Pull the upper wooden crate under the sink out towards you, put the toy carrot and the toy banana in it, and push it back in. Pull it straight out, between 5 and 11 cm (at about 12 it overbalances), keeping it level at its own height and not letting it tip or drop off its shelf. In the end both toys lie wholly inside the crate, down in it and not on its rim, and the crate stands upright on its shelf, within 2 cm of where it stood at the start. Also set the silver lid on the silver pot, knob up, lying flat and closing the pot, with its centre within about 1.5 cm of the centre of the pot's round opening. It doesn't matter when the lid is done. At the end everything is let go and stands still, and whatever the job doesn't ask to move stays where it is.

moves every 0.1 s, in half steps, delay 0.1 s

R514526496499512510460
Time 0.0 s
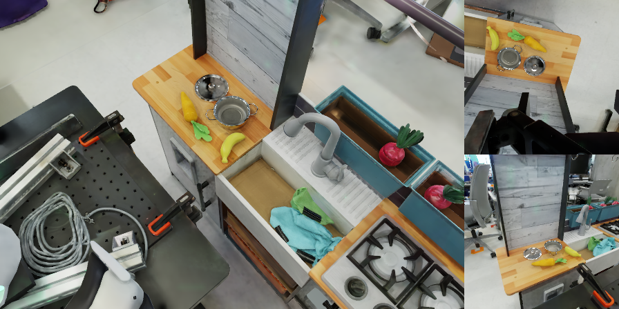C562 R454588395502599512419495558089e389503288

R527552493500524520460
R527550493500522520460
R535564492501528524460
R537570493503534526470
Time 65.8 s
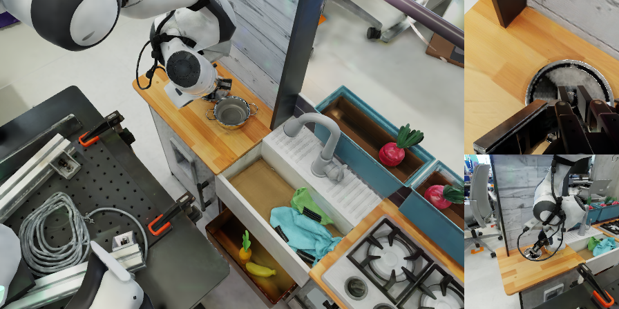C562 R487717425512583555598500480017e443571349

R498500502502500500483
hold
hold
hold
hold
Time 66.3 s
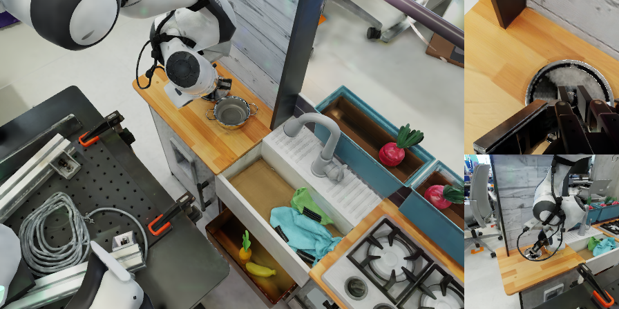C562 R487717425512583555598500480017e443571350

hold
hold
hold
hold
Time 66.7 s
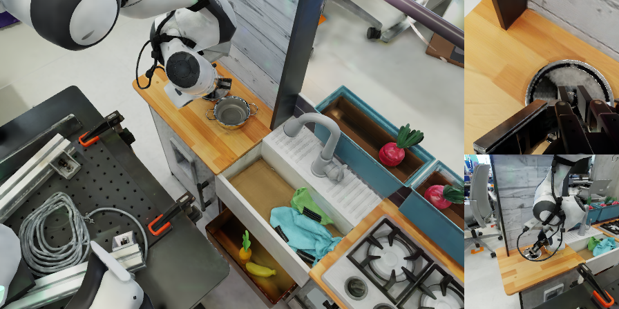C562 R487717426512582556598500480017e443571349

R489474507504490498490
R480448519507480493490
R481418512513468488490
R484390500514460484490
R502390466512458482490
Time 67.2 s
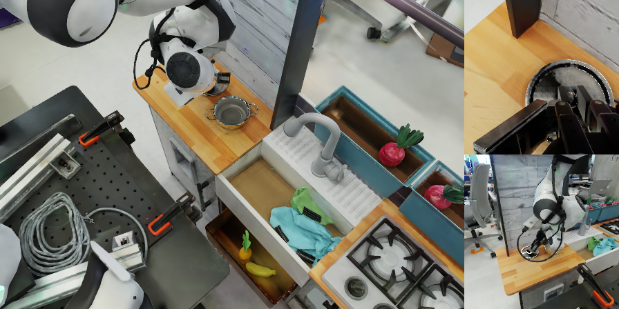C562 R486712430509578561600495492017e443567348

R516398434510458481490
R520418419508464483490
R521438407506468485490
R518452403506470487490
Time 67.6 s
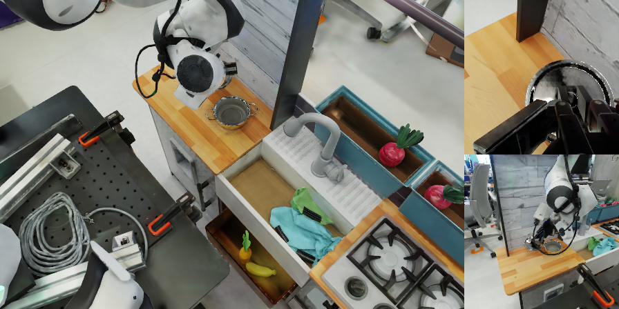C562 R491701422506575566598484509017e445557343

R518458401504470487490
R509464424503476492490
R509466424503478494490
R510470422503478492490
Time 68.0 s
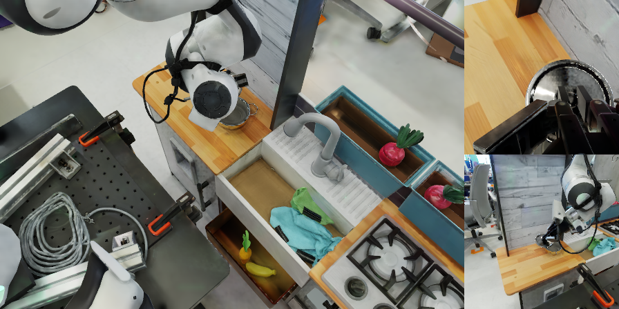C562 R496699410503573569595477520017e448553336

R513472414501476490490
R509474428501480494490
R511474426501480494490
R512476422501480492490
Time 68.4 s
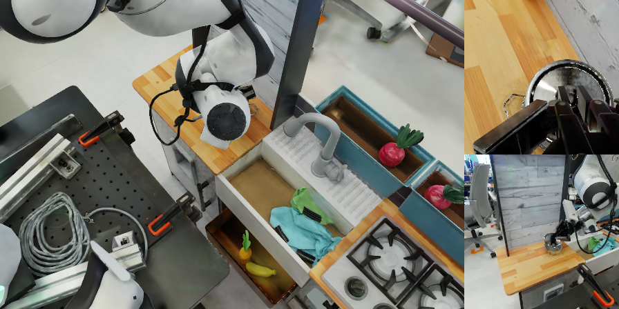C562 R500699399500572569592473528017e451551332

R515478411501478492490
R509478428501482494490
R509480426501482494490
R508482422501482492490
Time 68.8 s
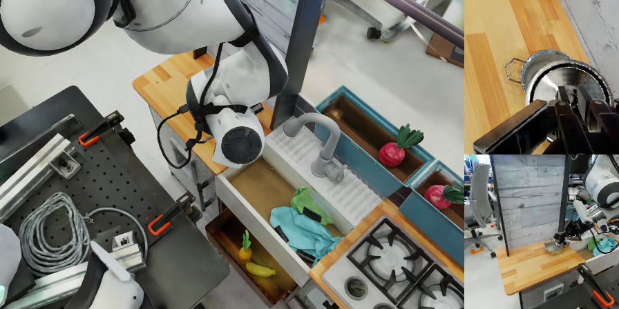C562 R504699388498572570588468535017e454550328

R511484414501480492490
R515484407501478492490
R518486405501478492490
R519486407501480490490
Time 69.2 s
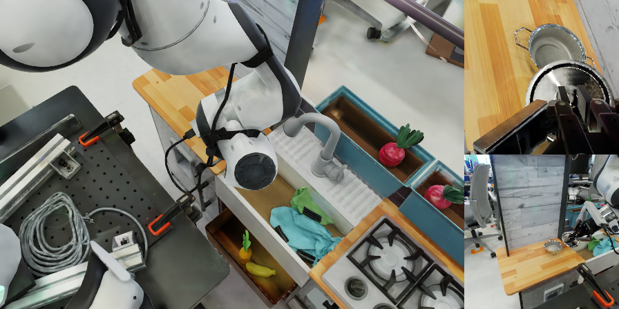C562 R508700375496572570583463543017e456550323

R519490407501480490490
R517492407501480490490
R517496409499478492490
R517500409499478492490
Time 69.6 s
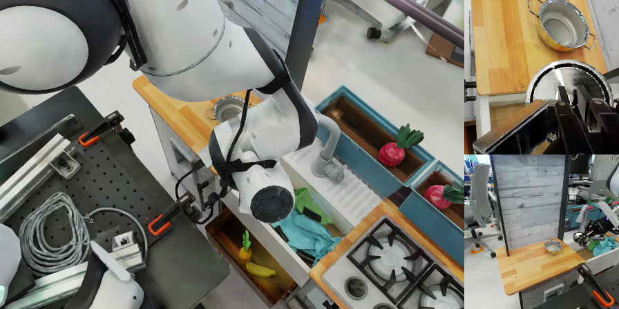C562 R513700361495572570576458549017e459550317

R519504409499478490490
R523506408499478490490
R518506435499484492490
R520510435499484492490
